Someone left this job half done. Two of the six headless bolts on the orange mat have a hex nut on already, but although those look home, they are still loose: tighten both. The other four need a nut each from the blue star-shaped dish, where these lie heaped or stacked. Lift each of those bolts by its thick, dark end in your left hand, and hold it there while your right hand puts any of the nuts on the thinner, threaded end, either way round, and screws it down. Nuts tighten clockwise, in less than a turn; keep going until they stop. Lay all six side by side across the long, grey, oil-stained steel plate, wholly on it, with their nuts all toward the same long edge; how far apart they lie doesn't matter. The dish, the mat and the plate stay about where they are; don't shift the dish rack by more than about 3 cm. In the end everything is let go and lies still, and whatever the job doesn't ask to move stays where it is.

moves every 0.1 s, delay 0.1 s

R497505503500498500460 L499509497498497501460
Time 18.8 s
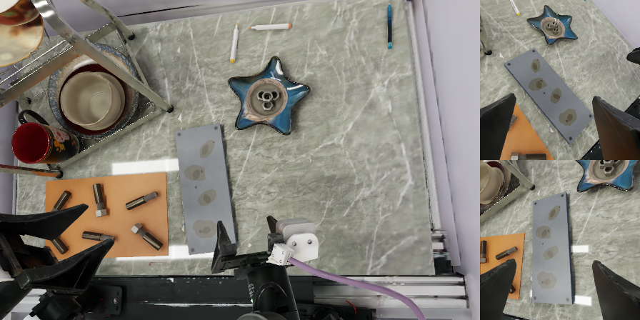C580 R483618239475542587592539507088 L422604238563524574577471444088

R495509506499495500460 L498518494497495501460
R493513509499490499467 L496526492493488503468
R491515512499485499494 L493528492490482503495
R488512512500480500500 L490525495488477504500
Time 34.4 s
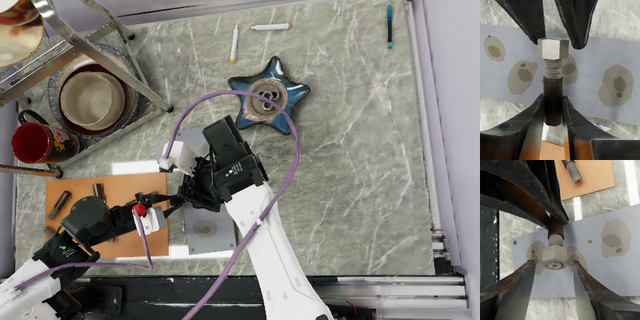C580 R448651247417552479503541591045 L440658244583547530529510405020

R497509498
R499508499
R501508498
R501508498
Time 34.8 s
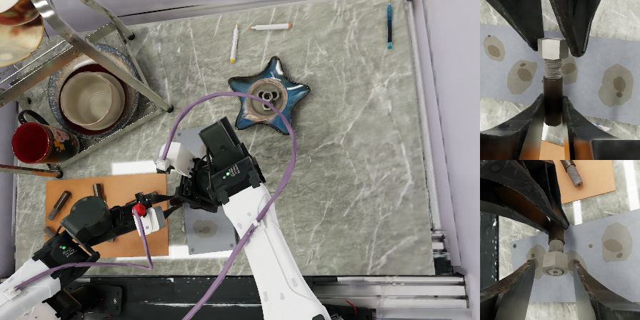C580 R446651247417552480503540591045 L439658244583548530529509405020

R501508498
R501507498
R500505499500500500460
R500504500500500500460
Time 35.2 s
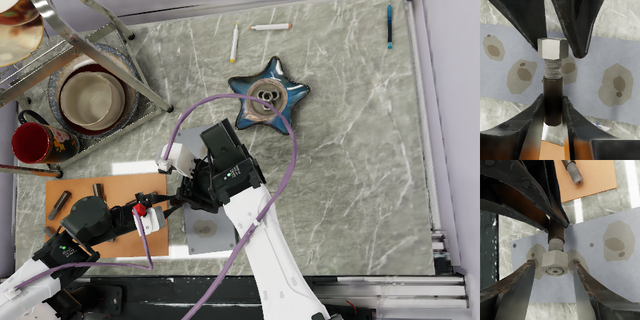C580 R447652246417552480503541591039 L439658244583548530529509405020

R500502500500500500468
R500501500500500500476
R500501500500500500476
R500501500500500500476
R500501500486508498490
R500501500473516495490
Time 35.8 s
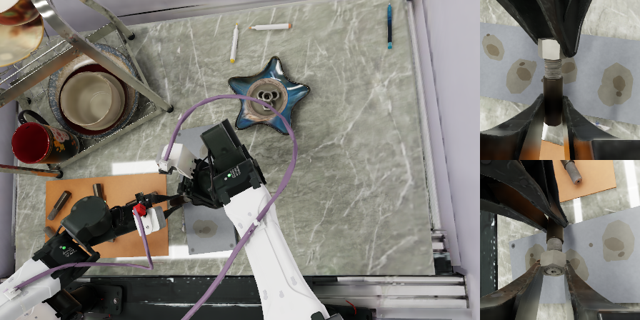C580 R447653246417552480504541591025 L439658244582548530529509405020

R500501499459525492490
R500499500450530490490 L501498501
R500497499451529491490 L502496502
R500496500454527491490 L502496503
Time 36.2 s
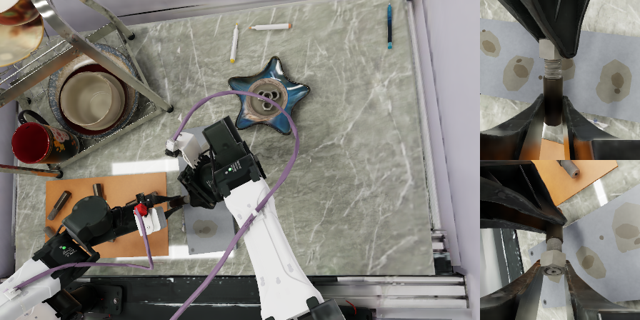C580 R446654246417552480525567570025 L439659243582550529529508405020

R500495500458525492490 L502496503
R500495500460524492490 L502496503
R501495500461523492490 L502496503
R500496500461523492490 L502497503
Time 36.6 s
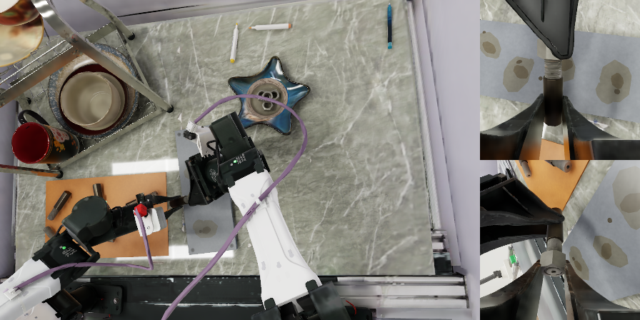C580 R447654246417552480544583533025 L439659243582549529529508405020

R500496500461523492490 L501498502
R499497499460523492490 L500499502
R500500500500500500490
R500500500500500500490
